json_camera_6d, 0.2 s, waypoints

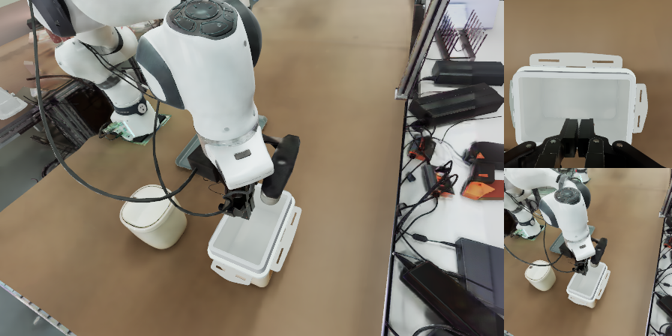R -10 84 510, 10 64 76, -38 73 -57, 0. Camera 645, -11 -64 -76
{"arm": {"position": [-0.010, 0.084, 0.510], "rotation": [0.921, 0.228, -0.316, -0.376, 0.733, -0.567], "gripper": 0.000}}

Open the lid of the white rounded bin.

{"arm": {"position": [-0.052, 0.089, 0.506], "rotation": [0.921, 0.225, -0.317, -0.375, 0.732, -0.569], "gripper": 0.000}}
